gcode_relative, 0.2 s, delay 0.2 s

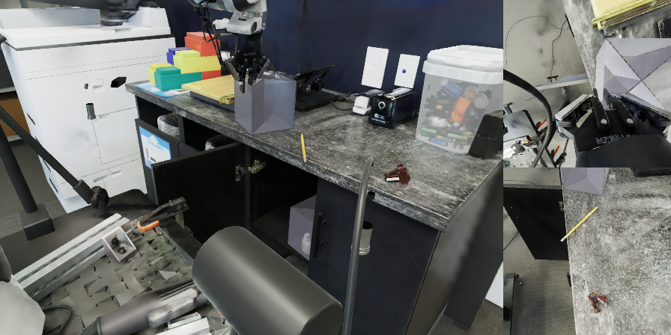R 717 362 141, 3 14 -99, 96 -26 -1, 21. Camera 87 -401 401, 57 67 -48, 76 -65 0

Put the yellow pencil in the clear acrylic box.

G91 G1 X-1.0 Y0.0 Z10.1 A-0.6 B-1.2 C0.2 S20.1
